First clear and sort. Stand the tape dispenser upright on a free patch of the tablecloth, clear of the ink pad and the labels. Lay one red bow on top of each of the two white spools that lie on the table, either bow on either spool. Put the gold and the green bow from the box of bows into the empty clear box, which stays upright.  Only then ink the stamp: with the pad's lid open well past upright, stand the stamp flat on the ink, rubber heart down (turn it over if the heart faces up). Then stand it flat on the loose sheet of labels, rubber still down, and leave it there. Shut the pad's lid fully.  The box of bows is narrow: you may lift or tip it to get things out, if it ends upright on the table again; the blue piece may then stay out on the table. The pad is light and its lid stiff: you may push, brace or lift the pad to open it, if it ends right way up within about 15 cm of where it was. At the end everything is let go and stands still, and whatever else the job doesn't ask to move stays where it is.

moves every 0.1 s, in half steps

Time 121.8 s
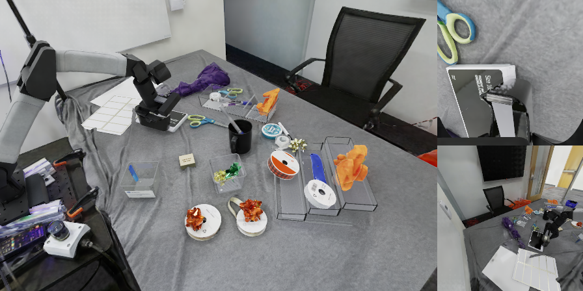C542 R426637451509597524451525417056

R491452434514480484490
R483464432512478486490
R475478430508478490490
R469486419506478494490
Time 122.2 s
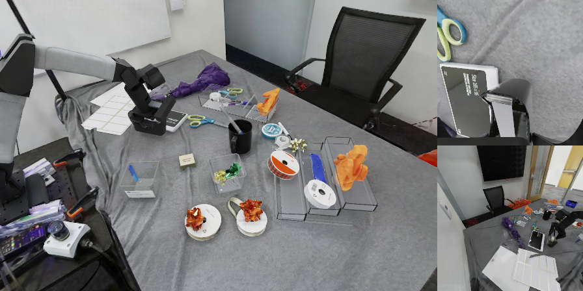C542 R423635440510595528458530414056

R471486417506478494490
R471484421506478494490
R471484419506478494490
R467484419506478492490
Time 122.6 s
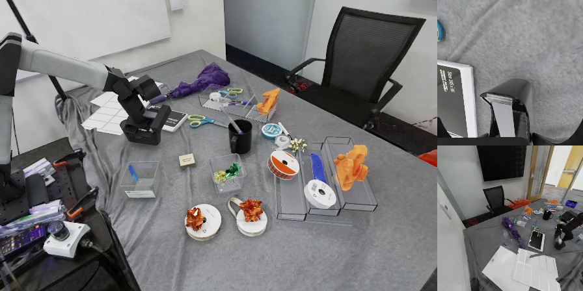C542 R419637428508595530465531411056

R467486431506480494490
R467488435504486496490
R471490441504490496490
R469500445504492498490
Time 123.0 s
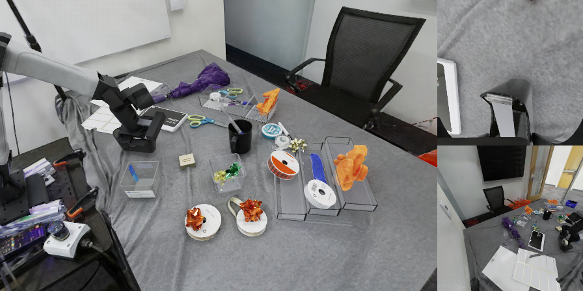C542 R416637418508595532470533410056

R469506445502494498490
R475504464
R480510478
R486512492
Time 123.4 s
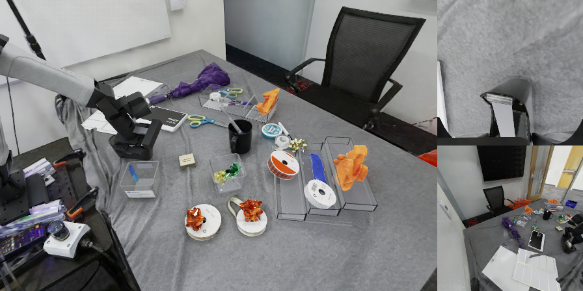C542 R414640413508595531472533410056

R490516494
R486512494
R482516492
R480520490502498506490
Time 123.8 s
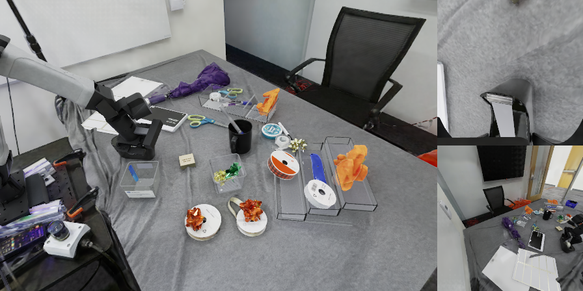C542 R415641414512594533473535410056

R478524490500498508490
R476528488500498508490
R476532488498500510490
R474534486498500510490
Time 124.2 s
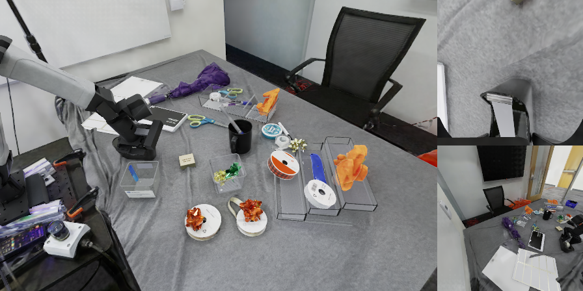C542 R416643414513593534474536410056

R472530486498500512490
R472530486498500510490
R472528486496498510490
R472528488496498512490
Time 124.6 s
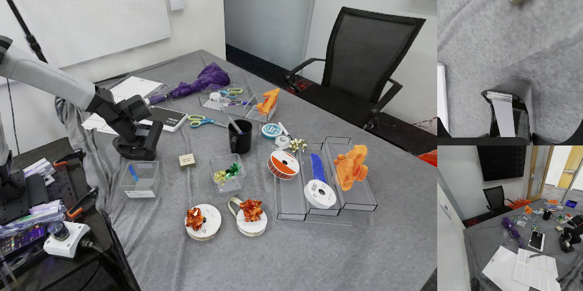C542 R416643414513593535474537411056

R472528486496498512490
R472528486496498512490
R472526488496500512490
R472526488496500512490
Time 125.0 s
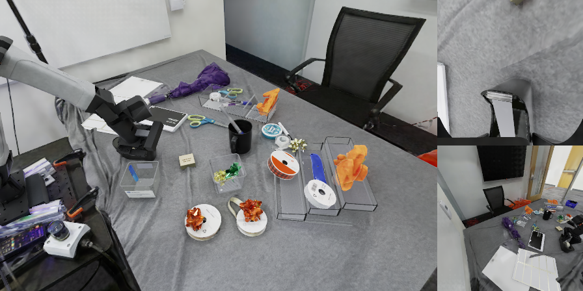C542 R416643414513592536474538411056

R472526488494500510490
R472526488492500510490
R474526486492500510490
R474526484492500510490
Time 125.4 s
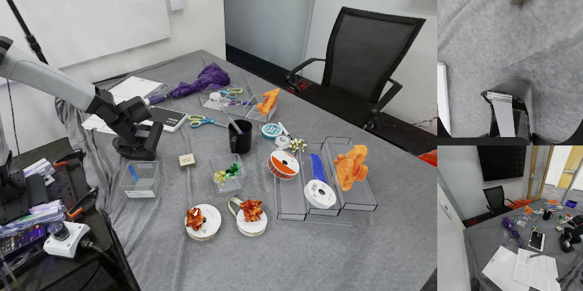C542 R416643414512592537474539412056

R474526484492500510490
R474526486492500510490
R474526486490500510490
R474528486490502510490
R474516484484502512490
R474506482476500514490
R474502480472502516490
R474498478470502515490
R472504478476502516490
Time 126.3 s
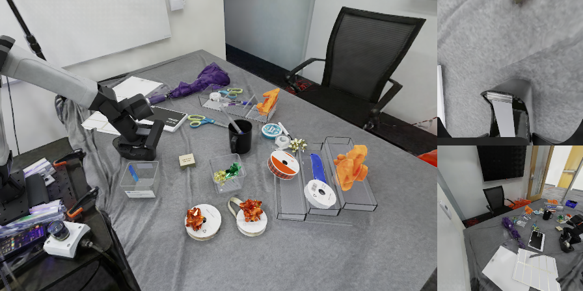C542 R415643414511594532475533409056

R474508476480504514490
R478510478484504512490
R478510478484504512490
R478510478484504512490
R478510478484504512490
R478508478484504512490
R478510478484504512490
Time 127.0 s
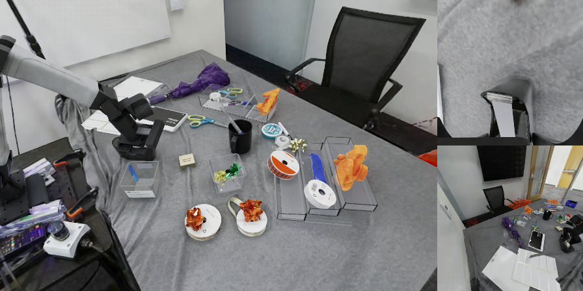C542 R415643414510595530474532409056

R478508478484504512490
R476508480486504510490
R476508480488502510490
R480508480490500508490
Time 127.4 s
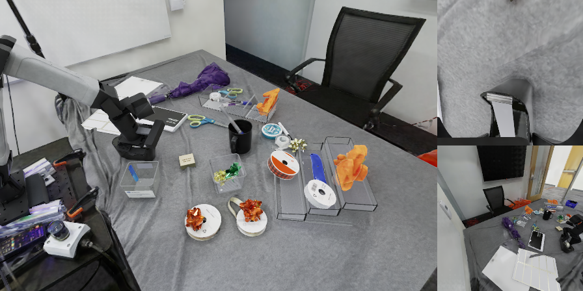C542 R415643414509595529471530409056

R480508480490498506490
R482508482490498506490
R482508482492496506490
R482508482492496506490
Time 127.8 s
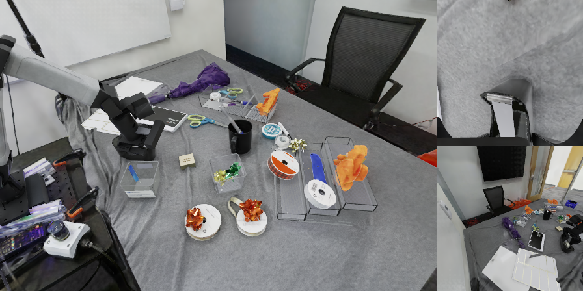C542 R415643414509596528471529409056

R482508482492496506490
R482508484492496506490
R482508484492496506490
R484508486494496506490
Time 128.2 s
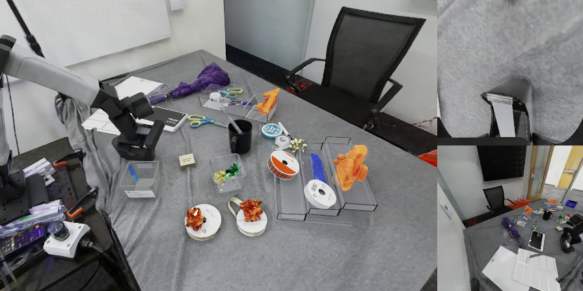C542 R415643414509596527471529409056

R484508486494498504490
R484508488494498504490
R484508488494498504490
R484508486494498504490
R486508486494498504490
R484508486494498504490
R484508486494498504490
R484508486494498504490
R484508486494498504490
R484508486494498504520
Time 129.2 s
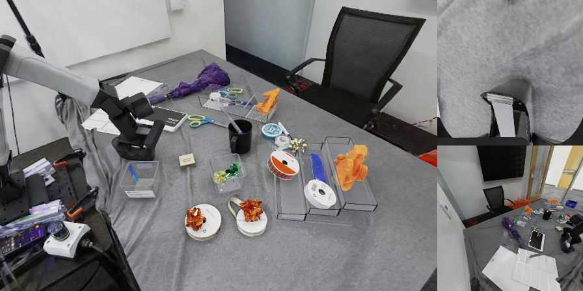C542 R415643414508596527471529409056

R484508486494498504520
R484508486494498504519
R498500504
R510496512508498496500
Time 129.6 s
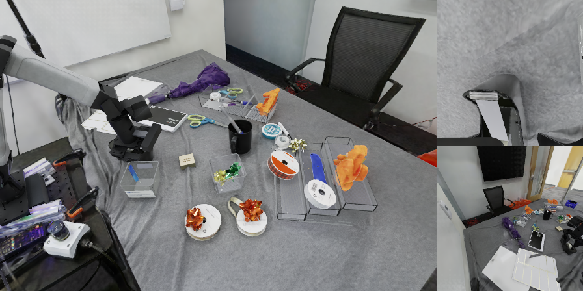C542 R410645410503598520471520406075

R516494516510500494500
R518494518510500494500
R516448508510500494500
R514402498510500494500
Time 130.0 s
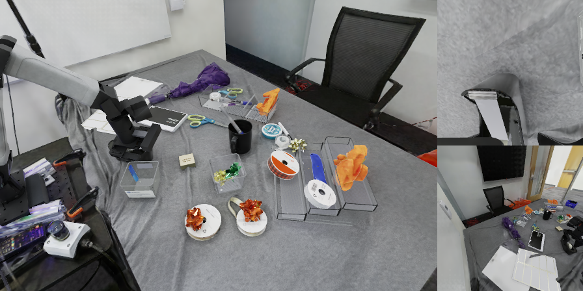C542 R409644409502598519472519406075

R514370500510496490500
R524346508512494484500
R537374539516482472500
R549410567519470464500
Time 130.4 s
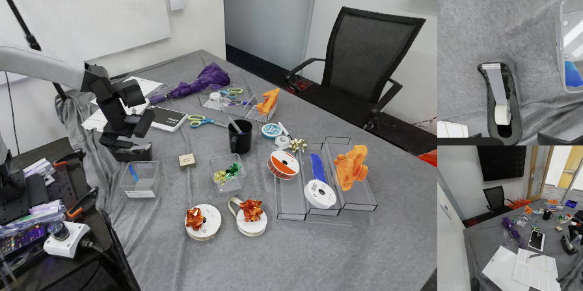C542 R408629407500598518478517404075

R551446585519462462500
R550458599519456460500
R560462605521454458500
R568466607523456456500
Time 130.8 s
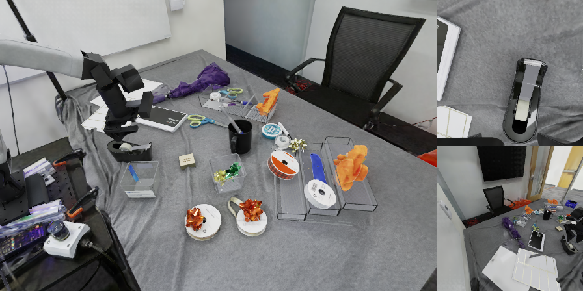C542 R408626416505598519503519402075

R574472607523456454500
R574474611525456454500
R574476611525454452500
R572478609527454452500
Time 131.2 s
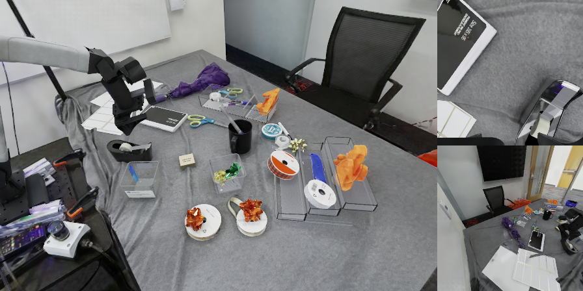C542 R410627425510597522529518406075

R570478605529452454500
R570478605529452454500
R570480605529452454500
R568482607531452455500
